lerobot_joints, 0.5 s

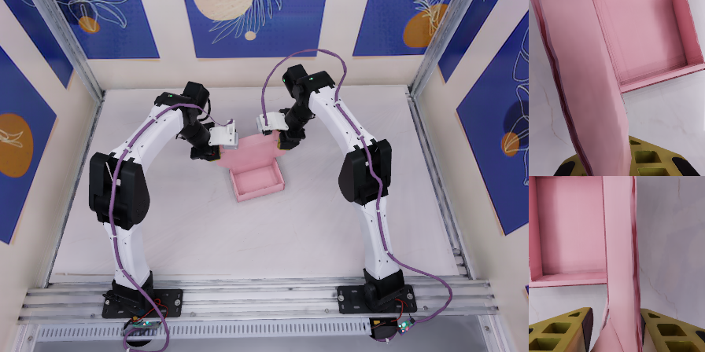R joints 23 134 132 -79 -22 -79, 428 -62 133, 0 40 -91, 97 23 10, 31. L joints -18 114 100 -65 20 71, 385 118 126, 6 -36 -93, -100 0 -6, 2. Camera -179 -11 955, 51 -1 -86, -2 -100 0
{"right_j1.pos": 22.6, "right_j2.pos": 133.5, "right_j3.pos": 132.1, "right_j4.pos": -79.2, "right_j5.pos": -21.5, "right_j6.pos": -79.2, "right_grip.pos": 33, "left_j1.pos": -18.3, "left_j2.pos": 114.0, "left_j3.pos": 100.3, "left_j4.pos": -65.4, "left_j5.pos": 19.7, "left_j6.pos": 71.0, "left_grip.pos": 2}

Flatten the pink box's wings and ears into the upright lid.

{"right_j1.pos": 22.6, "right_j2.pos": 134.3, "right_j3.pos": 133.6, "right_j4.pos": -81.2, "right_j5.pos": -21.6, "right_j6.pos": -82.4, "right_grip.pos": 20, "left_j1.pos": -18.3, "left_j2.pos": 114.0, "left_j3.pos": 100.3, "left_j4.pos": -65.4, "left_j5.pos": 19.7, "left_j6.pos": 71.0, "left_grip.pos": 0}
